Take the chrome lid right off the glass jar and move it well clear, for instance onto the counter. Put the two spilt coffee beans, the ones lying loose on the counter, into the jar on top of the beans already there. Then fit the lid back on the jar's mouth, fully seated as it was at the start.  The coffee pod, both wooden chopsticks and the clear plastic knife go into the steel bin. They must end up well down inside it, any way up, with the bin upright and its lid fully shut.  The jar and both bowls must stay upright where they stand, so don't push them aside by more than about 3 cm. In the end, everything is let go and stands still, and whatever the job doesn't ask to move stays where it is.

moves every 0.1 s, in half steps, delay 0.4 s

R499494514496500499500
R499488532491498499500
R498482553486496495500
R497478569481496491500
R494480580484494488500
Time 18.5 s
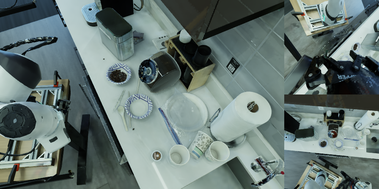C563 R427676310487594533526471592084e327605339

R494484582485494484500
R498492585490494480500
R499498586494492478500
R502502588497492478500
R504506590498490479500
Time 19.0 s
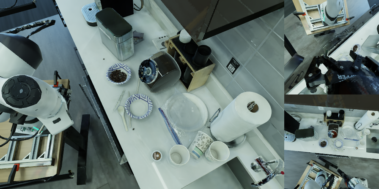C563 R427673321487596524520479596084e322607341

R504506590499490477500
R506508591501490478500
R504508590502488477500
R504508590502488477500
R504508590502488477500
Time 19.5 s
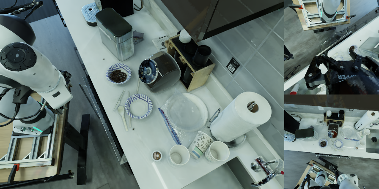C563 R427673336495598519510482598084e313613342

R504510590502488477500
R505510588505488476460
R505510588505488476460
R505510588505488476460
R505510588504488478460
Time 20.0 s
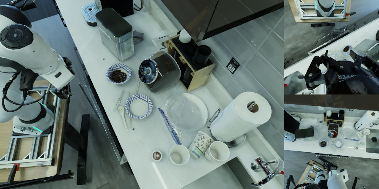C563 R428675353505598519497482598083e305618340

R505510588504488478460
R505510588505488479460
R505508588505488479460
R504508587505488479467
R504508587505486479477
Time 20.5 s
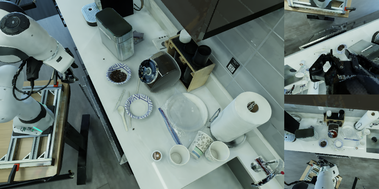C563 R429677366513597520486482597043e302622337

R504508587507486478486
R505508585507486478500
R505510585505486479500
R505510585505486479500
R505510585505486479500
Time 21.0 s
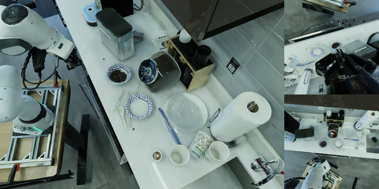C563 R431679382522595523474483595001e300623333

R506510586504486481500
R508512588506486482500
R510512589506484482500
R508512590506484482500e528472506
R508512590505484484500e532468511
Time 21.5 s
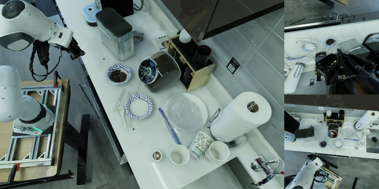C563 R431680396531591527462486592001e301623329

R510512589503482482500
R511512587504482481500
R511512590504480481500
R510512591506480482500
R510514591506480482500
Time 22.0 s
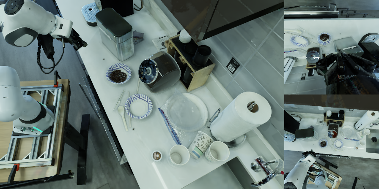C563 R432682412539587531453489588001e306619329

R510512591506480482500
R508512590506480482500
R508508570504484488500
R507506565504486488500
R509502559505488489500
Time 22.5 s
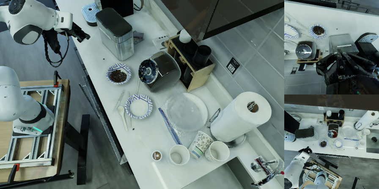C563 R433685428546580538442495582001e314613332

R508500558505488489500
R507500552505488489500
R506500546504490491500
R505498541506492492500
R504498535505492494500
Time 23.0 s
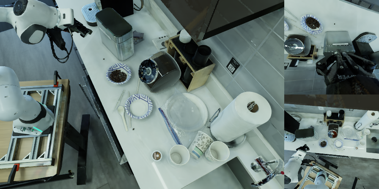C563 R434687436549576542437498578001e321608335

R505496534505492494500
R504496532503492492500
R504496532503492492500
R504496525504494495500
R504494518502496497500
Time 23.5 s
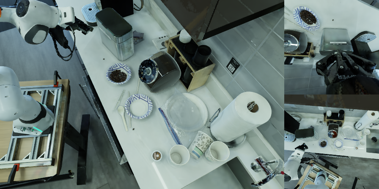C563 R435688442551573545434499575001e326605338

R505494514e506498512
R503492512
R505492511
R507490508
R508492506
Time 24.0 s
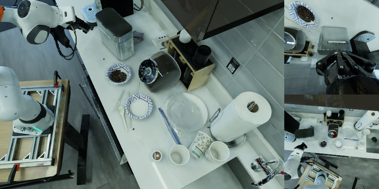C563 R435688444551572547433500574001e328604340

R508496503
R505498504
hold
hold
hold
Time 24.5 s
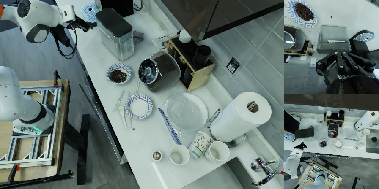C563 R435687445551571548432500573001e328604340

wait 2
R508514506
R516528512
R527544520
R536554526
R539554531499498502500
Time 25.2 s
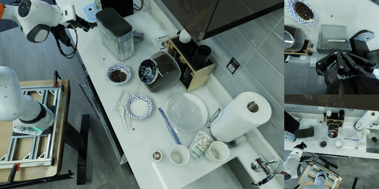C563 R435687446551571548432500573001e330604342

R540552534
R535542533
R531534532
R524524528
R520518524
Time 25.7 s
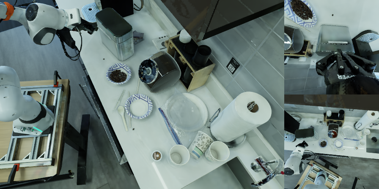C563 R440695449552571547432501574001e339601348

R515512521
R511510518
R509508514
R506506512
R506496509
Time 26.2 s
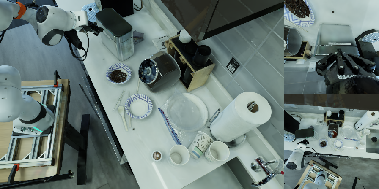C563 R445700452552571548432500574001e349600354

R502486507
R502476507498494499500
R502470504498494499500
R504462505498494499500
R502454507497494500500
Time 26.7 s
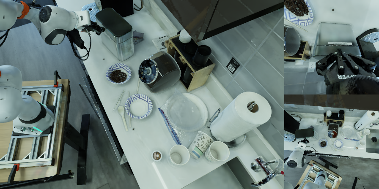C563 R447700454552571548432499574001e351600356

R506446509497494500500
R507442510497492500500
R512436514496492499500
R517434515494490501500
R525434520494490501500
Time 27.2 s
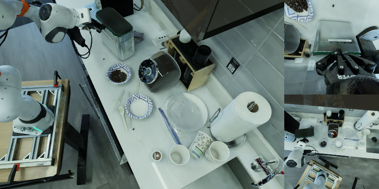C563 R449695456551570549431499573001e351600355

R532434524494488501500
R540440527494488501500
R548446530493490502500
R553458536495490504500
R559466541495490504500
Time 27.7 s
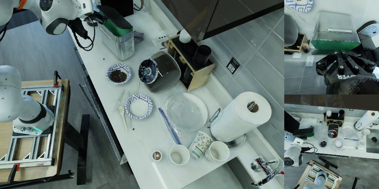C563 R453684460550569552429499570001e350600353

R560480544495490504500
R557492544495490504500
R543500536495492504500
R535506533496492505500
R526506529495494506500
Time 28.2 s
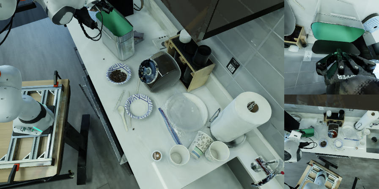C563 R463674466548569554425500566001e356600355

R521506525496494505500
R516506522495496504500
R514508518495496504500
R511508515495498504500
R509508514494498505500
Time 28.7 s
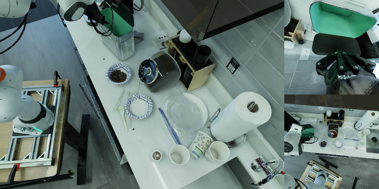C563 R471673471546569556422500563001e366600357

R511508513494498505500
R507508510495498506500
R502508507496500505500
R498510503495500504500
R494508501495500504500
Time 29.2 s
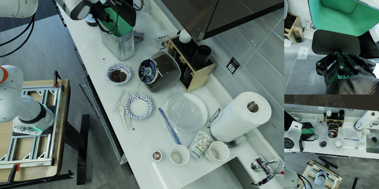C563 R474673474545569557421501561001e372601357

R493508500495500504500
R491506499495500504500
R492506497495500504500
R495504496
R498502496
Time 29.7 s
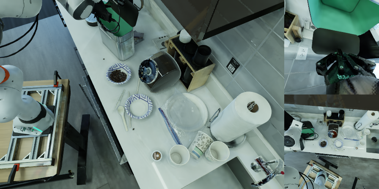C563 R476674475544569557421500561001e374602358

hold
hold
hold
hold
hold
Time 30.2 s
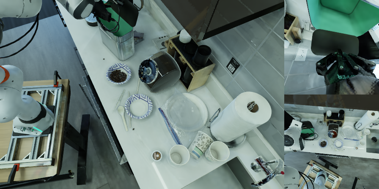C563 R475675475543571556421500561001e374602358

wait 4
R491494486
R481492471497502500500
R472492450
R465492432496504502500
R468500418494504501500
R473504411494504501500
R480512409494504501500
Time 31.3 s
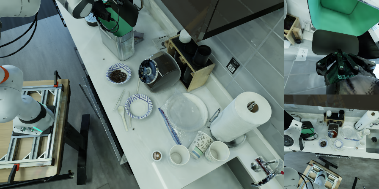C563 R474673472542572555421499562001e369601357

R487518409495504504500
R492522412495504504500
R495524415
R498526417498502503500
R500528418498502503500
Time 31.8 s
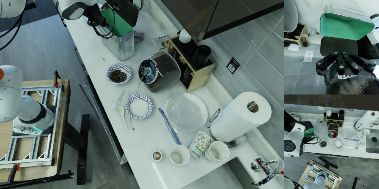C563 R472673459543574551424499565001e359599354

R502528422498502503500
R504528424498502503500
R503528425498502503500
R504528426498502503500
R504528426498502503500
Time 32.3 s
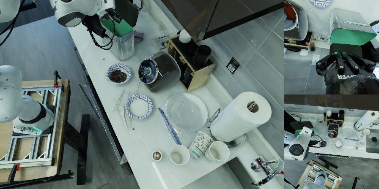C563 R474677444543577548427499568001e354599351

R507530426498502503500
R507530426498502503500
R508530424498502503500
R510530425498502503500
R511530424498502503500
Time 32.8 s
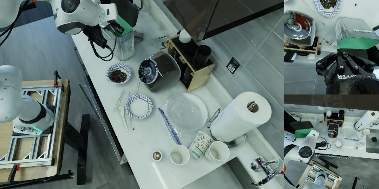C563 R477681430542579544429498571001e352599349

R511530424498502503500
R513530425498502503500
R513530425499504502500
R513530425499504502500
R513530425499502502500
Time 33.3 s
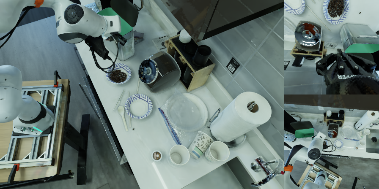C563 R480686414541582540432498573001e351599347

R513530425498502503500
R513530425498502503500
R514530426498502503500
R516532427498502503500
R517534426496502502500
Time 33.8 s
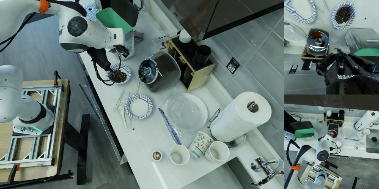C563 R483690402540583537435497576001e352599346

R520536425496502502500
R521538427495502504500
R521540427495500504540
R524542426495500504540
R525540424495500504540
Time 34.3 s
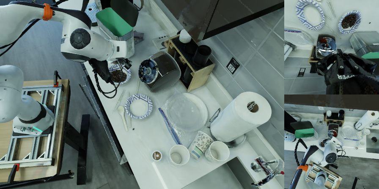C563 R486693388540585535438497579001e353599345

R527540426494500505540
R530538425494500505540
R531536426495500504537
R533536428495500504528
R534538426495500504519
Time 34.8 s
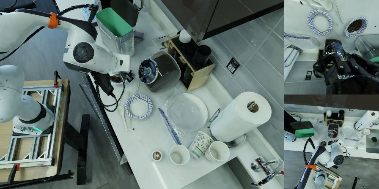C563 R489698374539587532441496581031e356599344

R534538426494500505510
R534538426494500505500
R534538426494500505500
R534538426495500504500
R534538426495500504500
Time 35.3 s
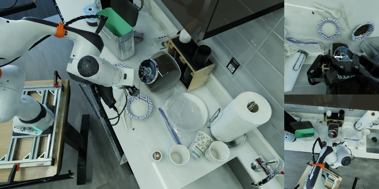C563 R492702360537588529445496583069e361599343

R535538424495500504500
R535540424494500505500
R535540424494500505500
R535540424494500505500
R535540424494500505500
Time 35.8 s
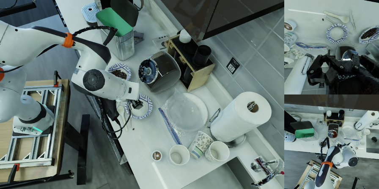C563 R496707346536590525448496585069e367599342

R534540423494500505500
R534540423495500504500
R534542423495500504500
R534542423495500504500
R535542424494500505500
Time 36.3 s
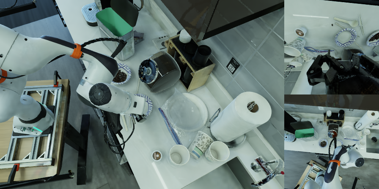C563 R500711332534592522452497587069e374600339

R535542424494498505500
R535542424494498505500
R535542424494500505500
R535544422494500505500
R535544422494500505500
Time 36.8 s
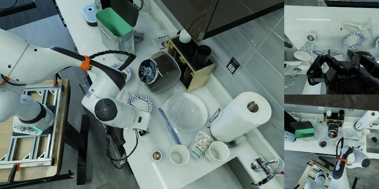C563 R504716317532593518455498589069e382603336

R537544423494500505500
R534544426494498505500
R530538445495498504500
R528536451496496502500
R526532457496496502500
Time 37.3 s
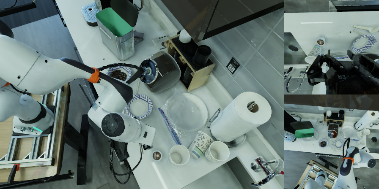C563 R507719304530594515459499591069e389605334

R524530460496496502500
R522530464
R519530467498496503500
R517528473498496503500
R516528475496496502500
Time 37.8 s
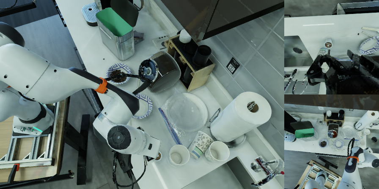C563 R510723295529595513461499592069e395608331

R516526477496496502500
R516526477496496502500
R515526479496496502500
R513524482496496502500
R511524488
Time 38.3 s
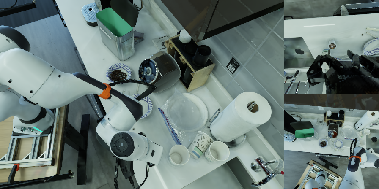C563 R511724291528595513462499592068e398610329

R510522493
R508520496
R508520496
R508520496
R508518496
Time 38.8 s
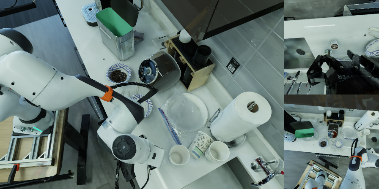C563 R512725289528595512462500592068e399611328

R507514498
R506506499
hold
R502496501
R500496500
hold
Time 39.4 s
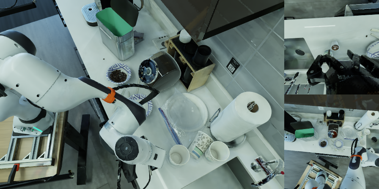C563 R513728288526596511460500592068e401612328

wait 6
R506516502
R514534501
R520552500
R527562500
R530560500
R533550502
